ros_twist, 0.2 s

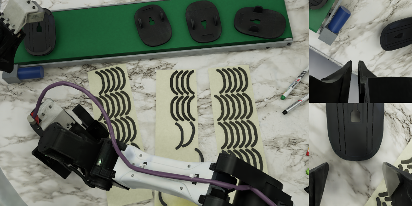R 239 278 33, 50 60 -62, 77 -64 2, 87. L 383 407 159, 16 -18 -97, -71 -70 1, 12. Camera 4 0 852, 38 10 -92, 4 -99 -9

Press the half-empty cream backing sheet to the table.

right_twist: {linear: {x: -0.002, y: 0.000, z: -0.003}, angular: {x: 0.00, y: 0.00, z: 0.00}}
right_gripper: {position: 0.087}
left_twist: {linear: {x: 0.000, y: 0.000, z: 0.000}, angular: {x: 0.00, y: 0.00, z: 0.00}}
left_gripper: {position: 0.013}
